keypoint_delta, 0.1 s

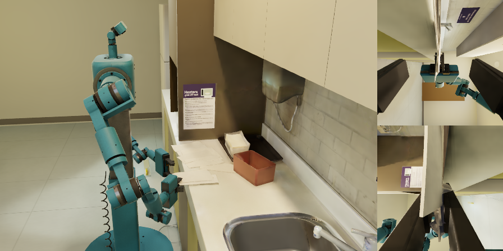R -47 877 1572, 40 0 91, 0 100 0, 10. L -90 877 1691, 54 0 -84, 0 -100 1, 72. Camera 884, 0 34 94, 100 0 0

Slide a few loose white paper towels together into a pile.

R498502499500504500500495500 L501500498501497499500506500
